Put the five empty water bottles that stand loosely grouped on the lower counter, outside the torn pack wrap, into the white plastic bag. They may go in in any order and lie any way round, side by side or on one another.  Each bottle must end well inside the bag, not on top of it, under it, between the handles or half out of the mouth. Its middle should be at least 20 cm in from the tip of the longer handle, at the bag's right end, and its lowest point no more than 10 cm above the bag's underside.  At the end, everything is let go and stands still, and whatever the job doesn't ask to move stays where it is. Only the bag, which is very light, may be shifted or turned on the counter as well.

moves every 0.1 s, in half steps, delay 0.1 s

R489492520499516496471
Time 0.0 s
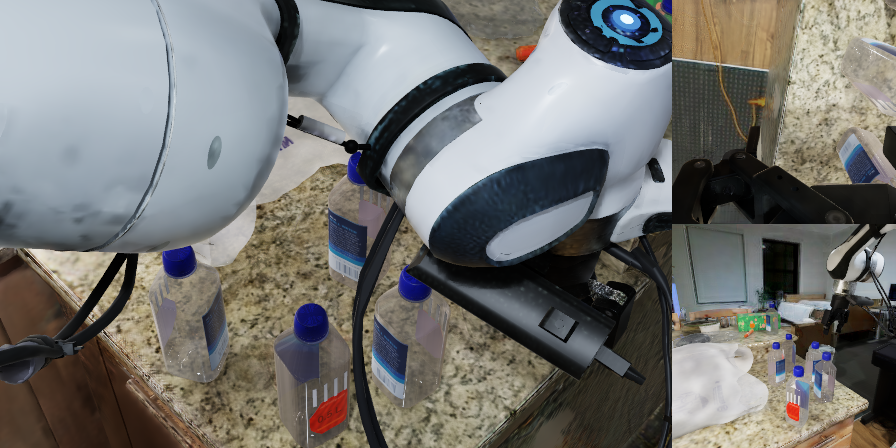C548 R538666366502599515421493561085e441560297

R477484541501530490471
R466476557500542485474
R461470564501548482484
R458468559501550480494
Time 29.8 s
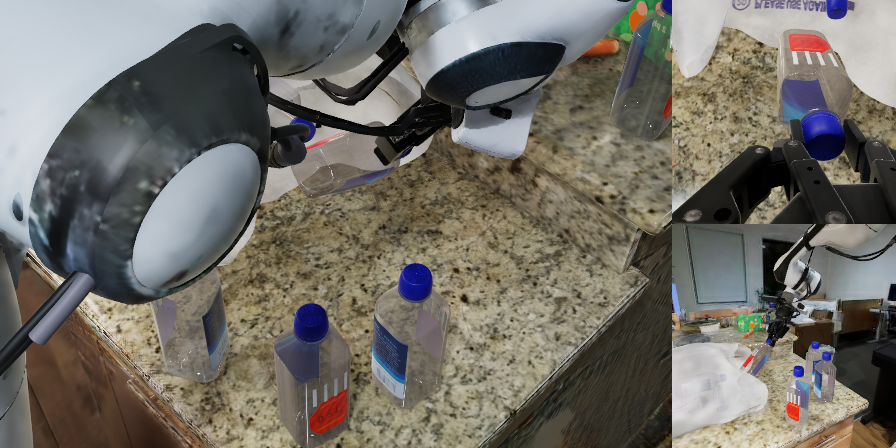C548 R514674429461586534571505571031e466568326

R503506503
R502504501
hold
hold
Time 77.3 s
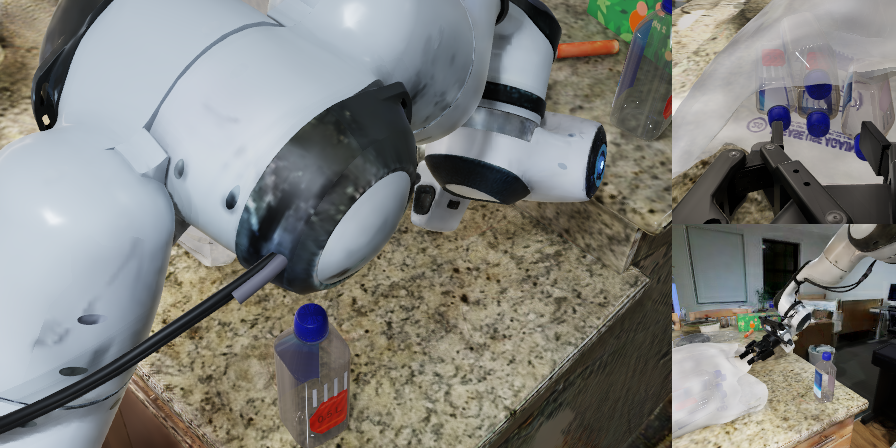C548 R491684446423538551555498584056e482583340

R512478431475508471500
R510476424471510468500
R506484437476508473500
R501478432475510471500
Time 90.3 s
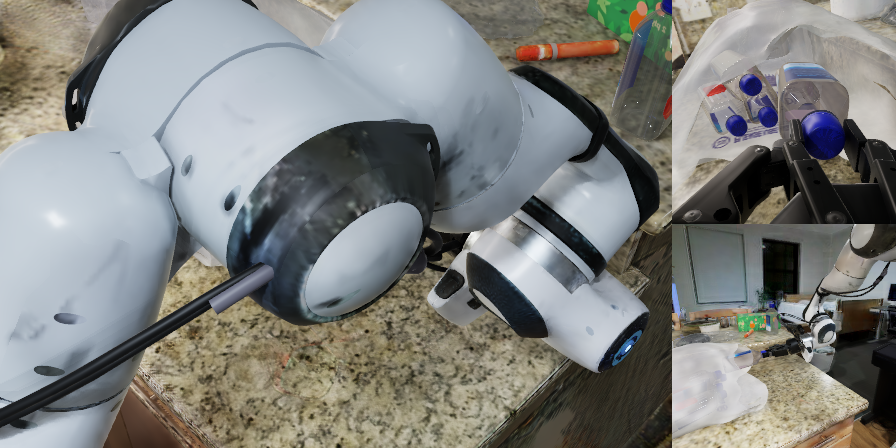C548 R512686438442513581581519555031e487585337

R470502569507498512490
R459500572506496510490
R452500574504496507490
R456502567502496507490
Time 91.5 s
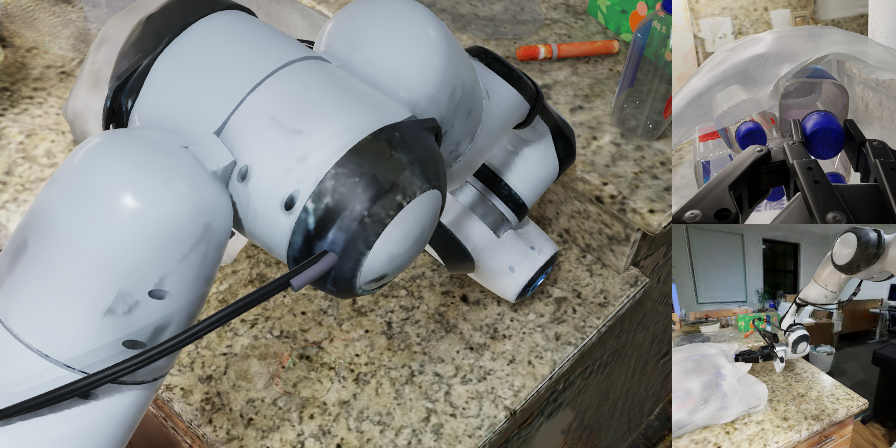C548 R491685463434497575574512566031e489596349

R473524539501492490490
R474522537501492490490
R473524532500492492490
R472524528498492491490
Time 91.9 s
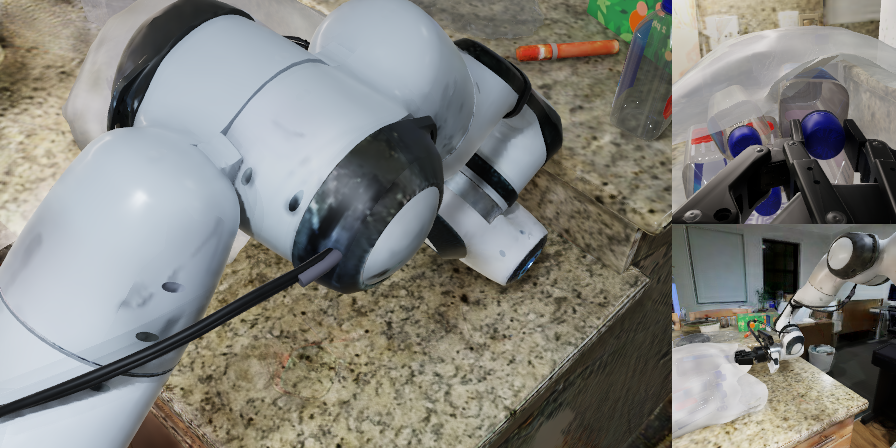C548 R488685468432496573573507568031e489599352

R475524524498492491490
R476524523498492491490
R476524521496490491490
R474524520496490491490
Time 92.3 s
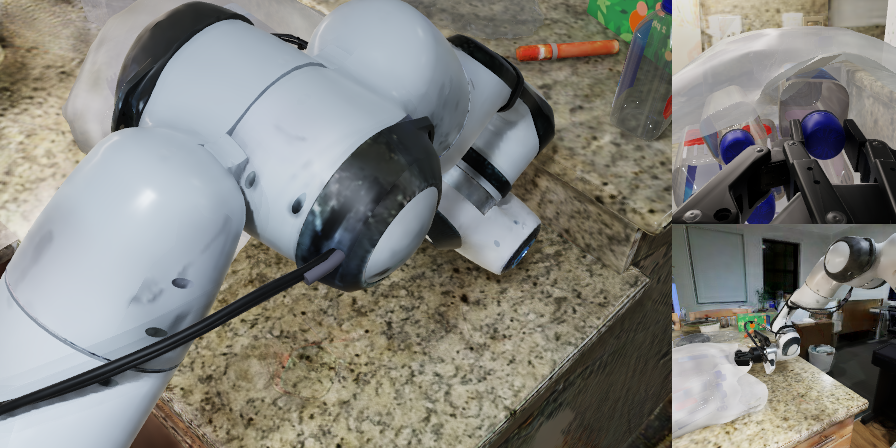C548 R486685471430495572571504570031e488601353

R478524515496492493490
R481522510494492492490
R482522506493494494490
R485522502493494494490
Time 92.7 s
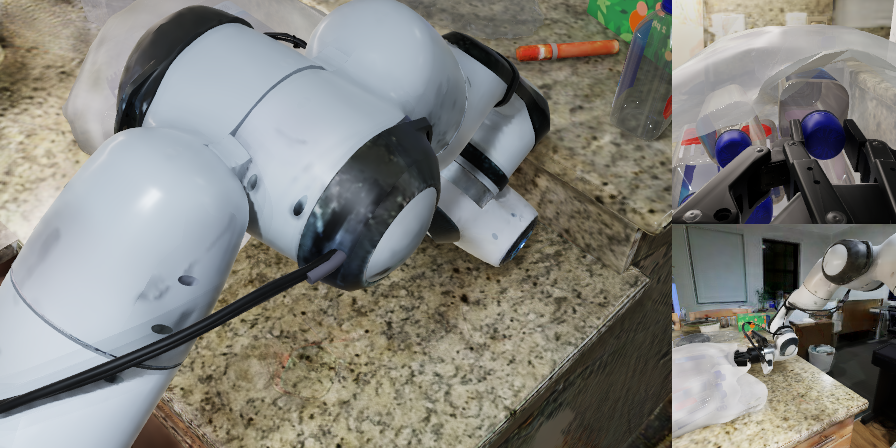C548 R485685473429494570570502571031e488603354

R485520502493494494490
R485520502493494494490
R487518503493496494490
R491514504495498497490
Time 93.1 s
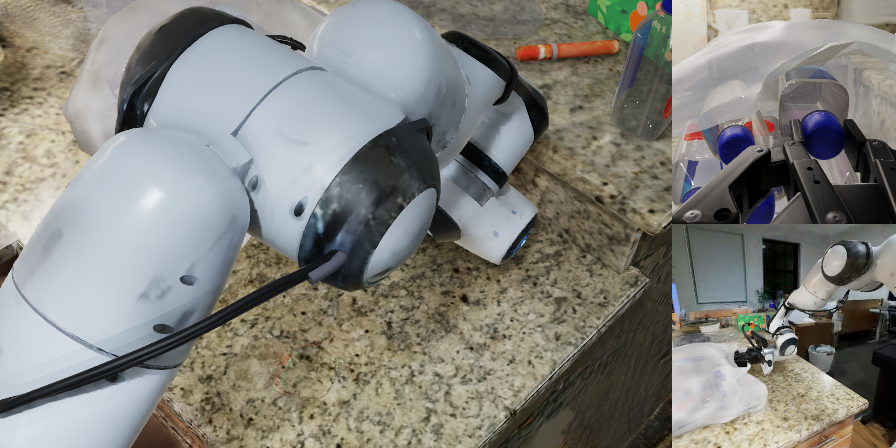C548 R484686473428496569569502572031e488603355

R495508503
hold
hold
hold
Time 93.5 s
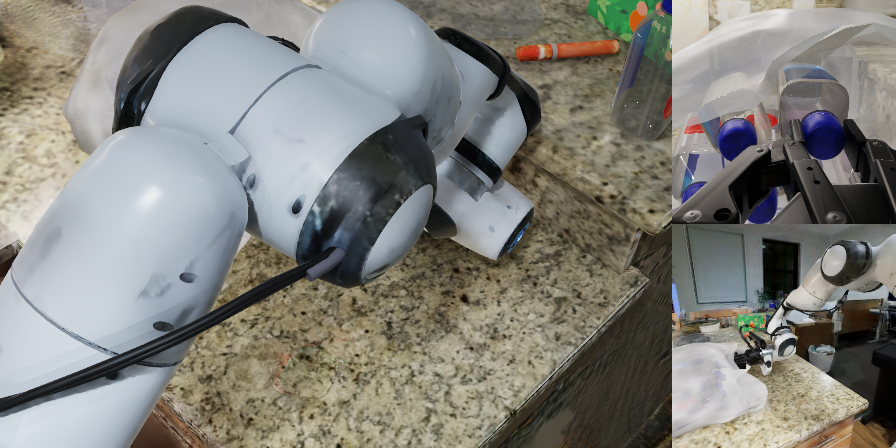C548 R483688473427498569569502573031e488603355

hold
hold
hold
hold
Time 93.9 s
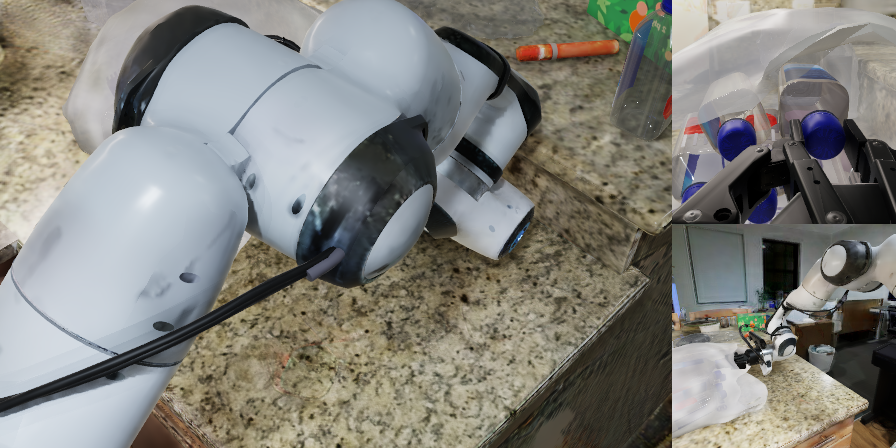C548 R483688473427498569569502573031e488603355

R502498499500500500517
R501498498500500500517
R501500498500500500517
R501500498500500500510
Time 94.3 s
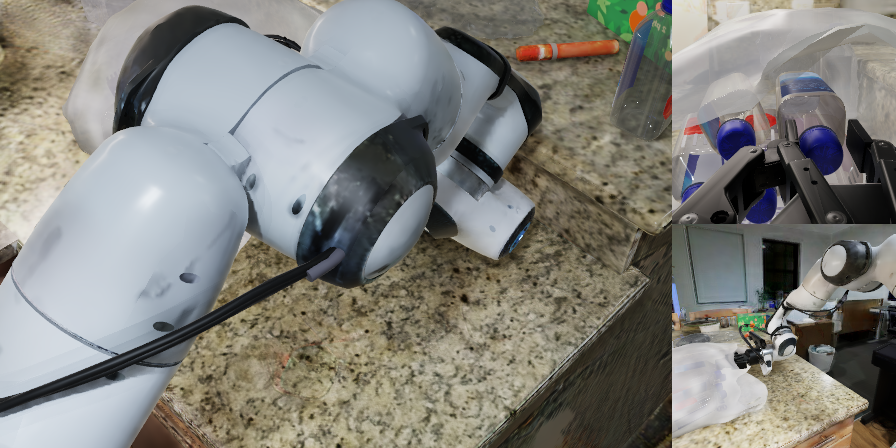C548 R483688473427498569569503573042e488603355

hold
hold
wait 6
R515502475499500498500
R530506448497502497500
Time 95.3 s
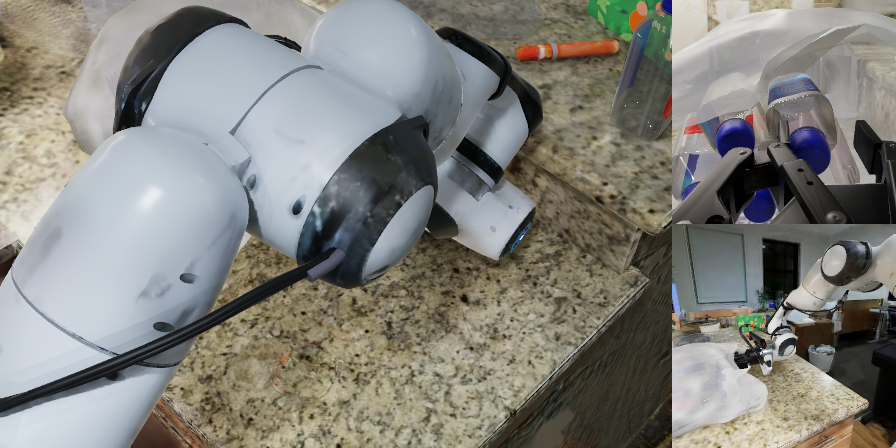C548 R484688473427499569569503573048e488603355

R541506430495504495500
R551496416494504492500
R552480410493502488500
R547468413493500488500
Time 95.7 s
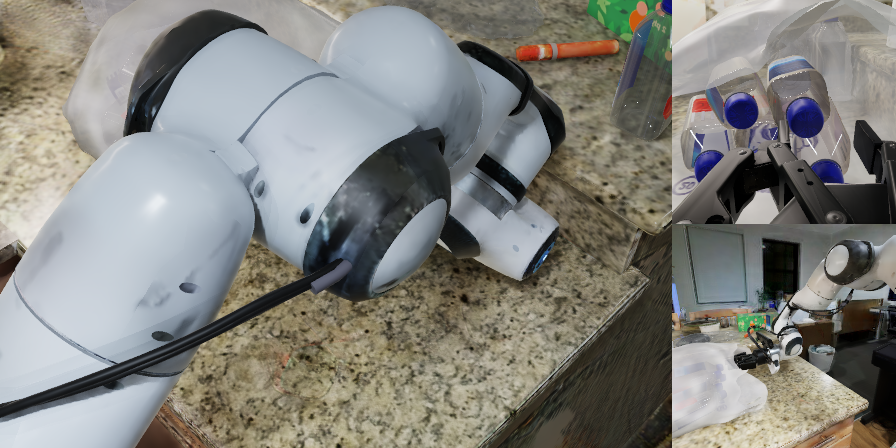C548 R491691466428503570570504571048e490602352

R544460412491500485500
R539458413489502485500
R532462417489502487500
R519468435492502490500
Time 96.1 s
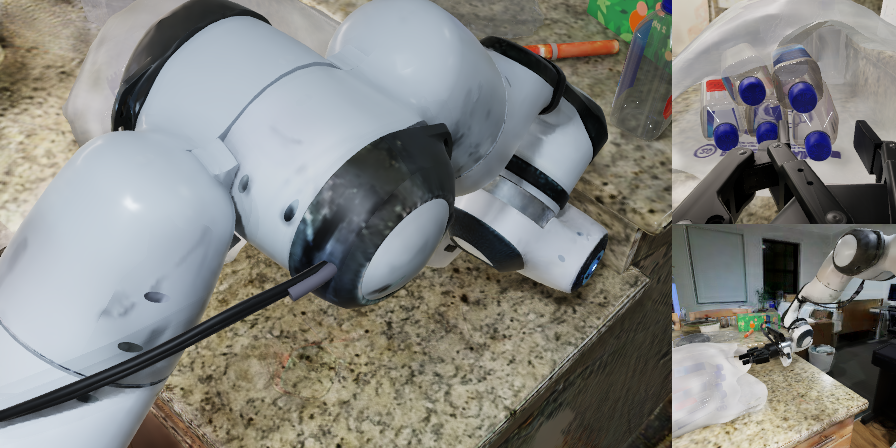C548 R500688455430512570571501571048e490595346

R513472443492502492500
R507478450494502492500
R506480452494502492500
R507482456494502492500
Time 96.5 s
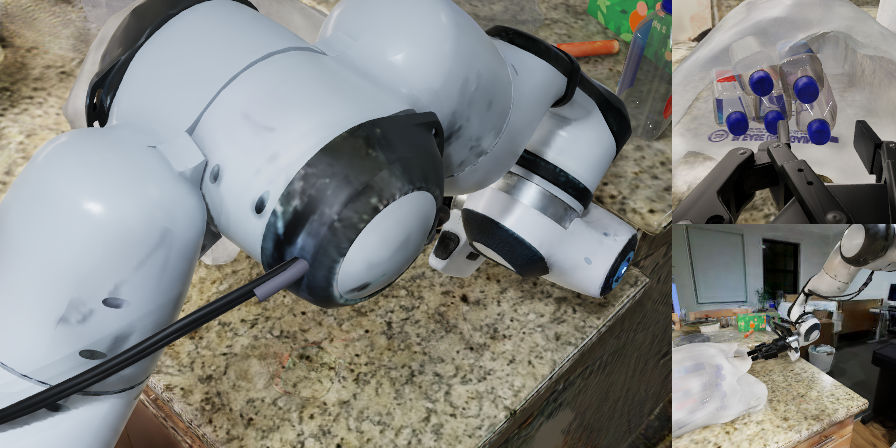C548 R504686447431517570571500570048e488590343

R508484463493502494500
R504484468495502495500
R503486472495502495500
R503488474495502495500
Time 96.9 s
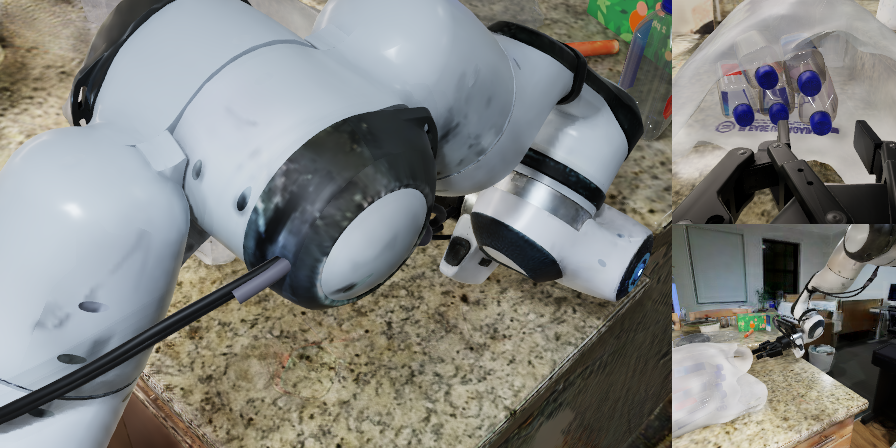C548 R506684443431521570571500570048e487587340

R503488474495502495500
R502488476495502495500
R501488482
R498490485
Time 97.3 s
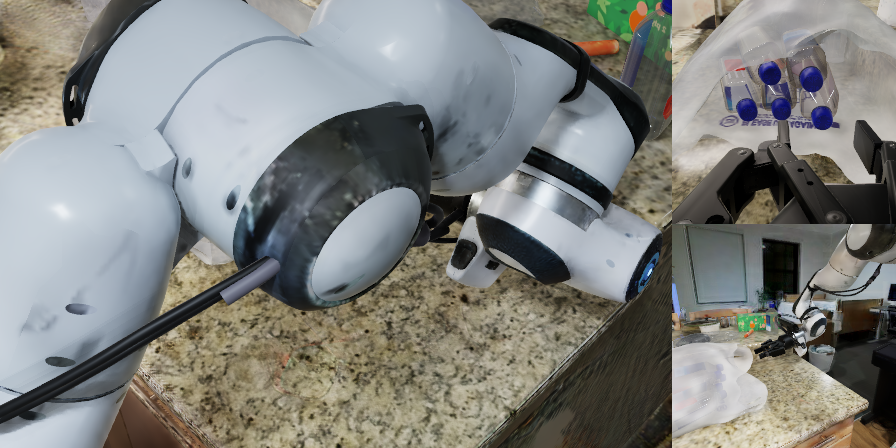C548 R508684441431523569571500571048e486586339

R495492488
R494494490
R494494490
R496494491
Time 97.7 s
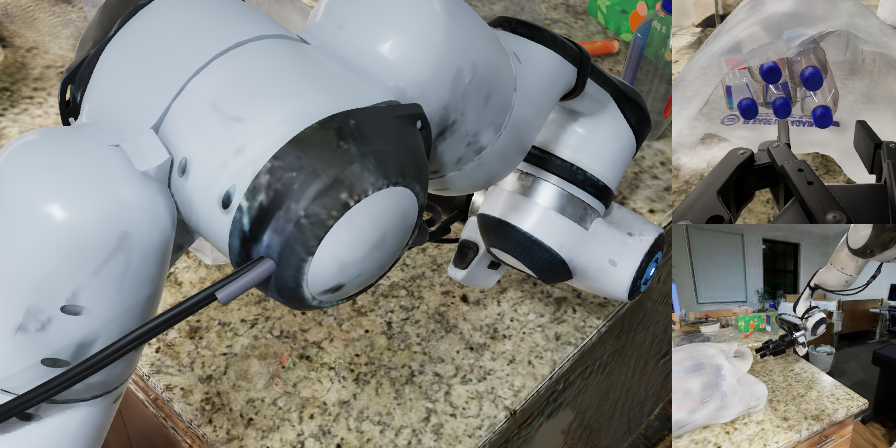C548 R508683440432523569571500570048e485585339

R496492493
R497494495
R497496497
hold
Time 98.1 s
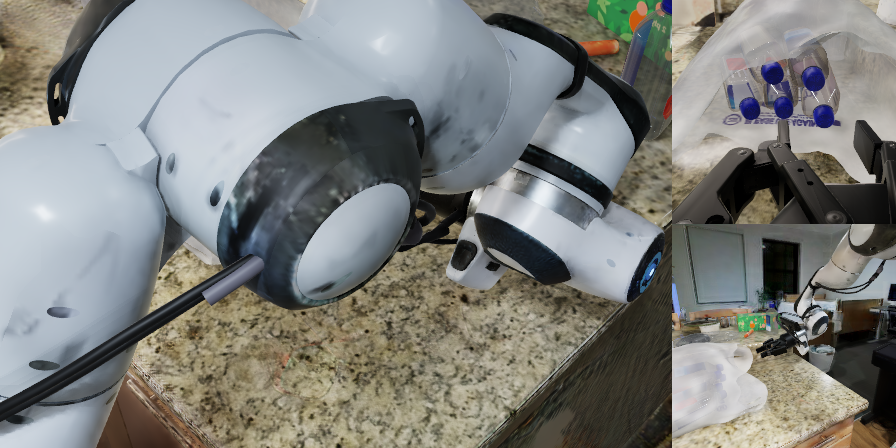C548 R507682439432524569572500570048e484584338

hold
R499504504
R501504504
R501502504
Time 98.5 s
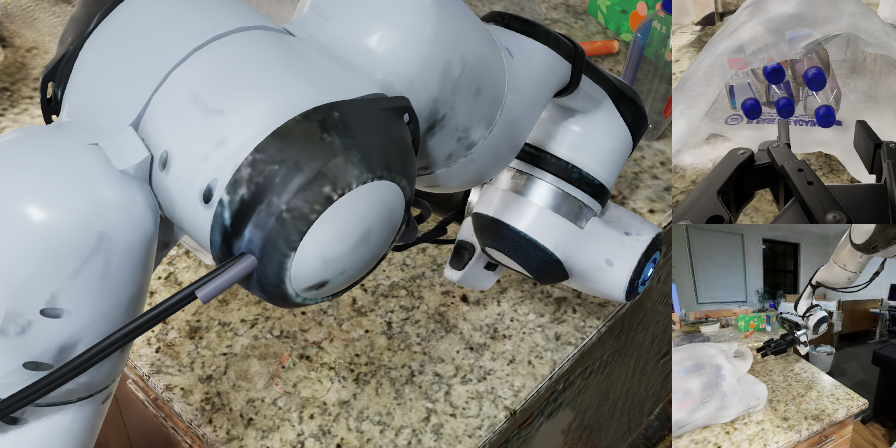C548 R507682439432525569572500570048e484583338

R503502505
R503502503
R503500503
R503500503
R503500505
R503500505
R503500505
R503500505
R503500505
R503500505
R501502504
R501502502
hold
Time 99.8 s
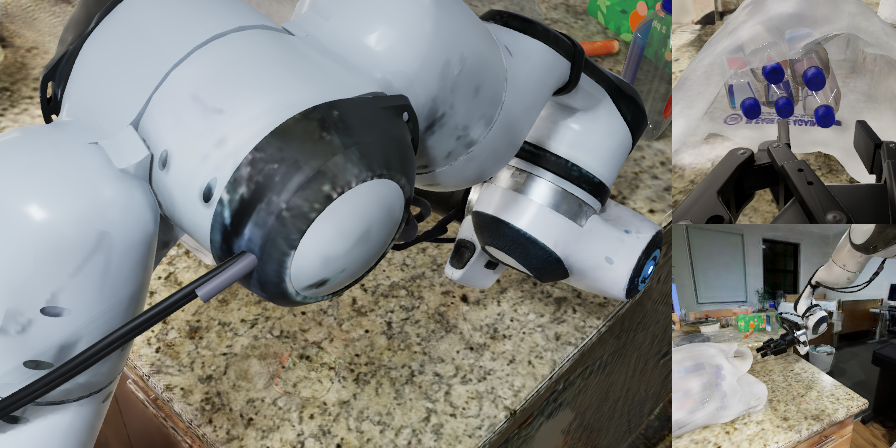C548 R507682439432525569571500570048e484583338

hold
hold
hold
hold
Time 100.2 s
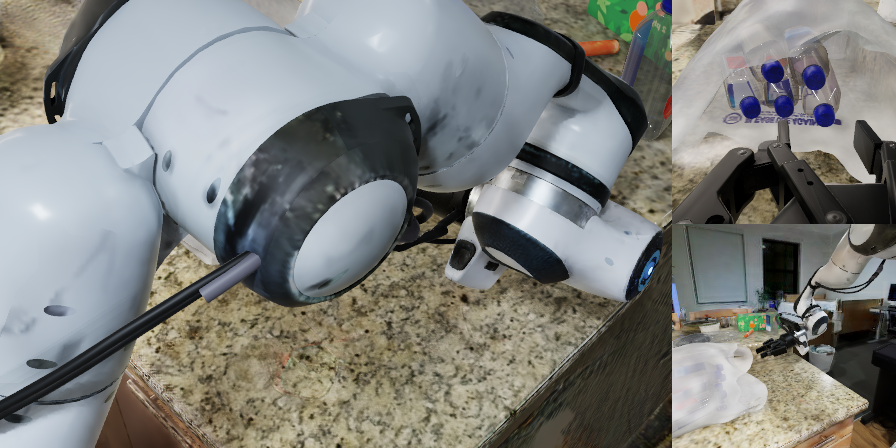C548 R507683439432525569571500570048e484584338

done
